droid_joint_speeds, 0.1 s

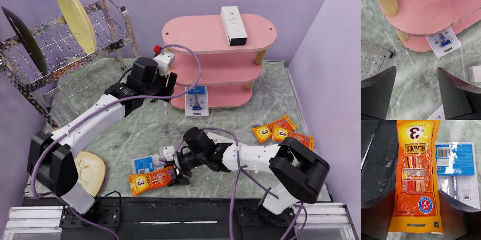R joints 53 89 38 9 -42 -30, 129 39 78, -21 84 -50, 97 23 -2, 63. L joints -34 93 80 -19 -4 -2, 399 50 242, 74 -42 -52, -49 -87 0, 65. Camera -176 11 958, 52 -2 -85, -2 -100 1

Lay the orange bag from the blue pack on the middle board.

[0.01, 0.00, 0.00, 0.00, 0.01, 0.01, 0.73, 0.00, 0.00, 0.00, 0.00, 0.00, 0.00, 0.24]
